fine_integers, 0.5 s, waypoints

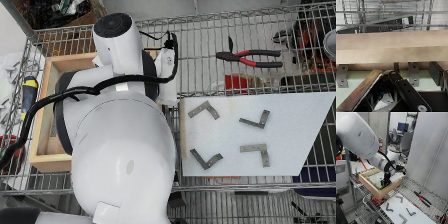R 702 24 46, -2 7 -100, -100 -7 1, 50. Camera 295 -207 866, 44 17 -88, 6 -98 -16
70187,2370,4566,-22734,21130,875,4981

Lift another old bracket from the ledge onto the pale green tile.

70122,2378,4630,-22598,21237,840,678
